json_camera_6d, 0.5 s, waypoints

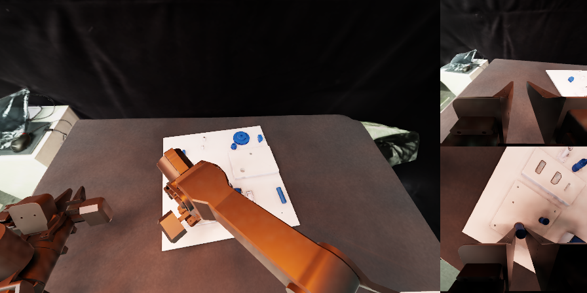R -63 173 502, -15 45 88, 74 -54 40, 12. L -343 109 435, -20 -57 80, 98 -16 13, 23. Camera 556, 1 -59 -81
{"right": {"position": [-0.063, 0.173, 0.502], "rotation": [-0.656, -0.711, 0.252, 0.740, -0.541, 0.401], "gripper": 0.012}, "left": {"position": [-0.343, 0.109, 0.435], "rotation": [-0.055, -0.804, -0.592, 0.978, -0.162, 0.130], "gripper": 0.023}}

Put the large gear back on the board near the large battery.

{"right": {"position": [-0.062, 0.165, 0.491], "rotation": [-0.656, -0.711, 0.252, 0.740, -0.540, 0.401], "gripper": 0.005}, "left": {"position": [-0.343, 0.109, 0.435], "rotation": [-0.054, -0.806, -0.590, 0.978, -0.161, 0.131], "gripper": 0.023}}
